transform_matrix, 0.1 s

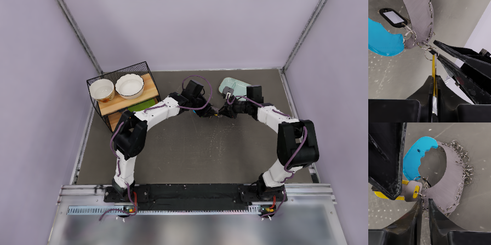R 371 -136 111, 32 84 -45, 94 -35 2, 9. L 350 -102 136, 30 -64 -71, 38 -60 70, 4. Camera -165 16 960, 49 3 -87, 0 -100 -3
right matrix: 0.139 0.937 0.321 0.371 0.425 -0.349 0.835 -0.136 0.895 0.021 -0.447 0.111; gripper: 0.009
left matrix: 0.876 0.375 0.303 0.350 0.479 -0.604 -0.637 -0.102 -0.056 0.703 -0.709 0.136; gripper: 0.004

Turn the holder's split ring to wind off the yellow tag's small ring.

right matrix: 0.168 0.939 0.299 0.366 0.421 -0.342 0.840 -0.135 0.891 -0.016 -0.453 0.107; gripper: 0.010
left matrix: 0.879 0.368 0.302 0.350 0.473 -0.602 -0.643 -0.103 -0.055 0.708 -0.704 0.138; gripper: 0.000
